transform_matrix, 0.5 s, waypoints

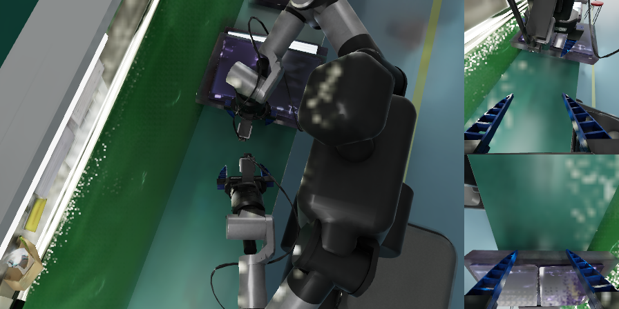R 289 -245 93, 1 -9 -100, 100 6 1, 101. L 255 -59 125, 28 -76 -59, -94 -35 0, 102. Camera 128 462 1561, 11 -36 -93, -95 -30 0
right matrix: -0.063 0.998 0.013 0.289 0.994 0.064 -0.094 -0.245 -0.095 0.007 -0.995 0.093; gripper: 0.101
left matrix: 0.207 -0.936 0.284 0.255 -0.551 -0.352 -0.756 -0.059 0.808 0.000 -0.589 0.125; gripper: 0.102

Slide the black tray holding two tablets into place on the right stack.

right matrix: -0.057 0.998 0.011 0.290 0.993 0.058 -0.103 -0.251 -0.103 0.006 -0.995 0.080; gripper: 0.102
left matrix: 0.211 -0.934 0.287 0.255 -0.557 -0.356 -0.750 -0.047 0.803 -0.002 -0.596 0.124
